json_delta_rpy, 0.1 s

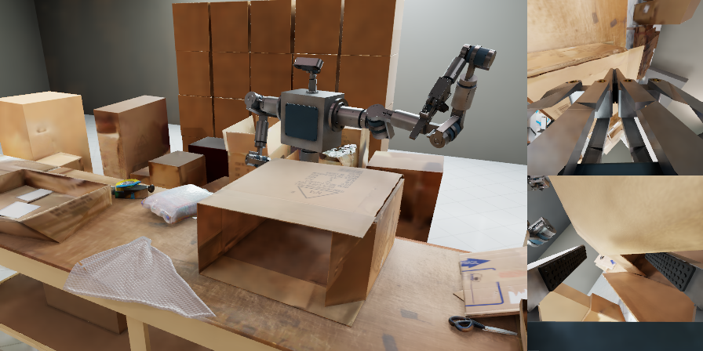R 243 348 184, 24 97 -4, 62 -18 -76, 92. L 362 687 524, 65 -15 -74, 76 17 63, 0. Camera 1701 1195 862, -70 -63 -34, -67 74 0

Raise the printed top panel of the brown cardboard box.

{"right": {"position": {"x": 0.0, "y": 0.7, "z": 3.9}, "rotation": {"roll": 0.5, "pitch": -0.1, "yaw": 0.5}}}
